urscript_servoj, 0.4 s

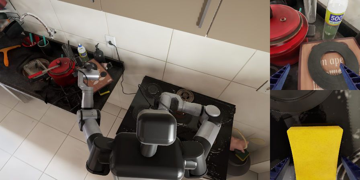R joints -73 -50 63 -113 -78 94 -66, 312 -130 2, 0 0 -100, 80 -60 0, 99. L joints -60 41 7 -64 4 73 60, 643 498 184, 69 46 -56, 57 -82 3, 99. Camera -165 38 1162, 54 4 -84, 5 -100 -1
servoj([-1.2701, -0.8752, 1.0933, -1.9711, -1.3575, 1.6416, -1.1462]) # right
rq_move(10) # right
servoj([-1.0459, 0.7104, 0.1245, -1.1212, 0.0675, 1.2796, 1.0385]) # left
rq_move(10) # left

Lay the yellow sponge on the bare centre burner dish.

servoj([-1.2705, -0.8775, 1.0945, -1.9707, -1.3590, 1.6396, -1.1393]) # right
rq_move(86) # right
rq_move(8) # left
